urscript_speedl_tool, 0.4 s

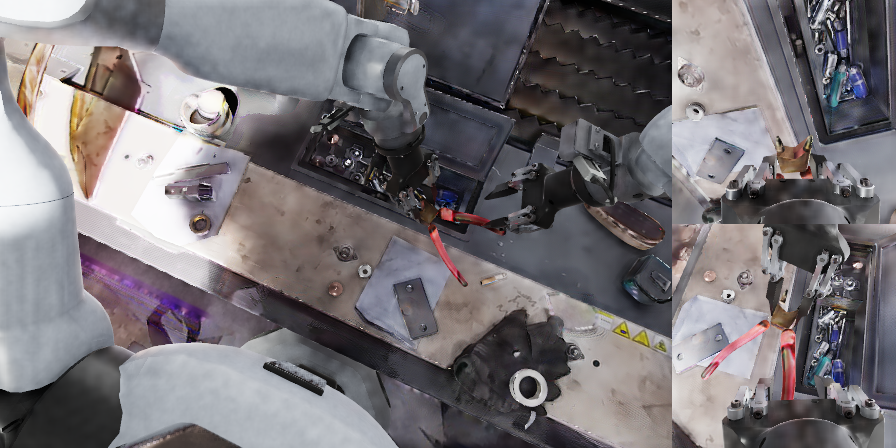R 244 656 222, -41 91 8, 21 0 98, 47. L 149 690 233, 36 88 -31, 65 0 76, 36. Camera 773, 0 96 29, 100 0 0

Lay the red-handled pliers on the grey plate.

speedl(in_tool([0.020, -0.007, 0.008, 0.00, 0.00, 0.00]), a=5) # right
rq_move(124) # right
speedl(in_tool([0.000, 0.000, 0.000, 0.00, 0.00, 0.00]), a=5) # left
rq_move(194) # left
